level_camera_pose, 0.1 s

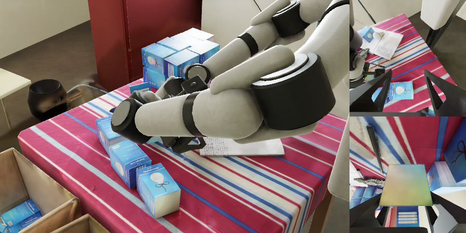R -66 678 958, -25 83 50, -89 0 -45, 66. L 41 527 705, 64 68 37, 40 12 -91, 74. Camera 755, 0 56 83, 100 0 0
R483670489475583550411500455066 L510632426564568537540512409074

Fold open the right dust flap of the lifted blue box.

R483674488475584548411500454062 L511632427564567536539512409074
